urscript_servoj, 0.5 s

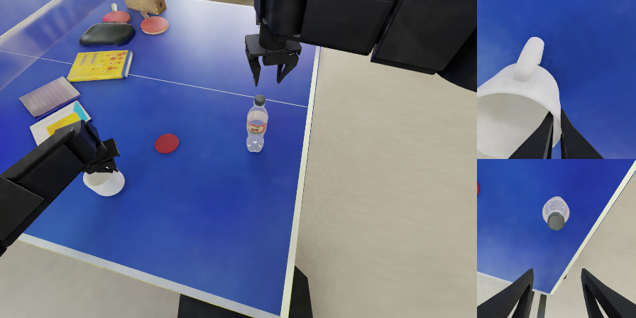R joints -79 13 89 -77 -85 -53 84, 631 -40 332, 0 1 -100, 18 -98 -1, 51. L joints 25 -41 -36 69 62 40 -72, 520 413 87, -2 -2 -100, 51 -86 1, 6. Torso joints 0. Base. Camera 219 23 668, 50 1 -86, 1 -100 -1
servoj([-1.3821, 0.2327, 1.5472, -1.3358, -1.4898, -0.9261, 1.4589]) # right
rq_move(125) # right
servoj([0.4436, -0.7121, -0.6355, 1.1981, 1.0874, 0.6942, -1.2569]) # left
rq_move(238) # left
set_torso([0.000])
set_base([0.000, 0.000, 0.0000])

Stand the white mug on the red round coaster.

rq_move(123) # right
servoj([0.5231, -0.7424, -0.7755, 1.2054, 1.0776, 0.4264, -1.2776]) # left
rq_move(255) # left
